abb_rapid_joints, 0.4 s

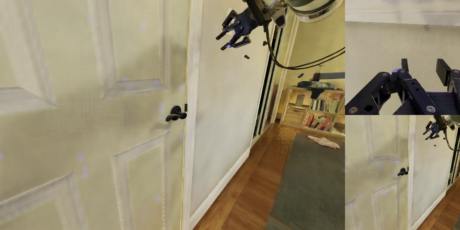R joints -63 20 52 -111 -2 179 75, 766 -181 416, 84 -2 -54, 54 -4 84, 45. Camera 470 448 314, 64 -70 -31, -74 -67 0
MoveAbsJ [-62.9,19.6,52.3,-110.7,-2.0,178.6,75.2], vmax, fine, tool0;
g_MoveTo 45.5;

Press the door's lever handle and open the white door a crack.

MoveAbsJ [-55.7,16.7,46.7,-115.9,-1.4,181.1,79.7], vmax, fine, tool0;
g_MoveTo 45.4;
